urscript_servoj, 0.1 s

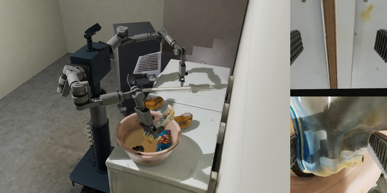R joints -15 29 26 -90 90 75 -16, 548 -390 214, 26 9 -96, 83 -52 18, 70. L joints 12 40 -3 -79 -98 71 -62, 531 484 59, 1 0 -100, 40 -92 0, 79. Camera 903 -1476 1269, -28 78 -56, 94 34 0
servoj([-0.2683, 0.5096, 0.4485, -1.5749, 1.5709, 1.3043, -0.2835]) # right
rq_move(34) # right
servoj([0.2049, 0.6924, -0.0611, -1.3709, -1.7098, 1.2330, -1.0854]) # left
rq_move(6) # left

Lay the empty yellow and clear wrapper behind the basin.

servoj([-0.2670, 0.5170, 0.4514, -1.5630, 1.5646, 1.3030, -0.2890]) # right
rq_move(164) # right
rq_move(1) # left
